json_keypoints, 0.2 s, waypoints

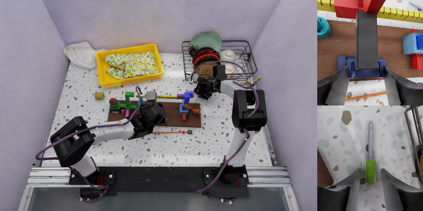R 449 -229 24, 39 51 -77, 91 -35 23, 34. L 284 14 85, 80 -18 -57, -4 -97 24, 56. Camera -159 8 966, 49 -1 -87, 0 -100 1
{"right": {"points": [401.8, -289.4, 115.7, 424.5, -219.3, 17.3, 473.3, -238.0, 29.9]}, "left": {"points": [187.2, 34.8, 153.2, 282.1, -23.1, 94.2, 285.2, 50.5, 75.8]}}

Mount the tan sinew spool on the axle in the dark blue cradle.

{"right": {"points": [401.4, -289.6, 114.2, 423.2, -219.8, 15.2, 472.9, -239.2, 27.6]}, "left": {"points": [187.2, 34.7, 153.2, 282.5, -15.9, 92.5, 285.0, 43.1, 77.7]}}
